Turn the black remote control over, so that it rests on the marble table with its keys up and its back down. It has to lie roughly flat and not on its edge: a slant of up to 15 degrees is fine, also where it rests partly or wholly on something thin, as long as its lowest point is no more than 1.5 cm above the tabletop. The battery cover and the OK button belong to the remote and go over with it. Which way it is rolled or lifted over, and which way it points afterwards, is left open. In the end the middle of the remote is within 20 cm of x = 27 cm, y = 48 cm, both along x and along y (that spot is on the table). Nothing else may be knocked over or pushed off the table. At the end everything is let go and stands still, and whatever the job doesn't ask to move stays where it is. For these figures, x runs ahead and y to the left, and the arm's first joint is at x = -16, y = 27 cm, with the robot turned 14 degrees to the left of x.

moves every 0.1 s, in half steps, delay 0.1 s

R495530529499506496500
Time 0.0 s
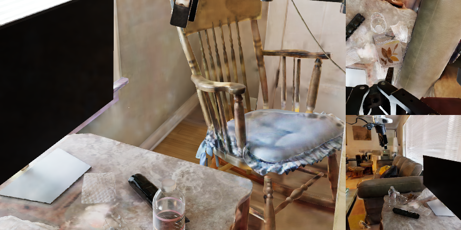C529 R500549395479596484485480403088e631461409

R488562560498514491500
R479594589497522490500
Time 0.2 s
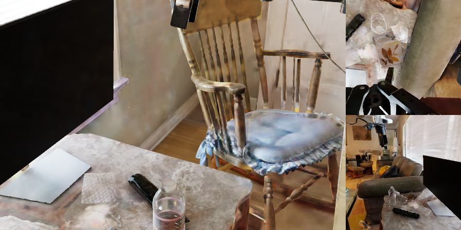C529 R501552397480597484483480404088e629461409

R473612606498526487500
R471622610498528487500
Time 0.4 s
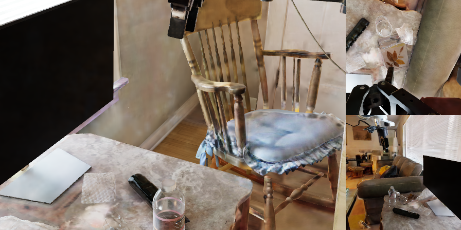C529 R500557402482597484477480405088e626460409

R469626609499528486500
R469628604499528486500
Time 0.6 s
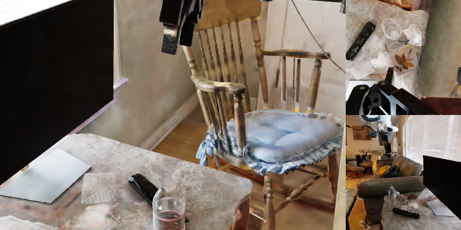C529 R498568412485598484468480408088e618459411

R471628600499528486500
R470630596501530484500
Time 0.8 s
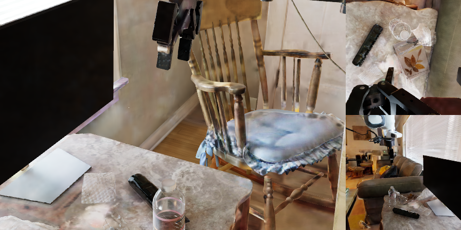C529 R497578419487598484461480410088e609459413

R467630593501530484500
R464634588501532482500
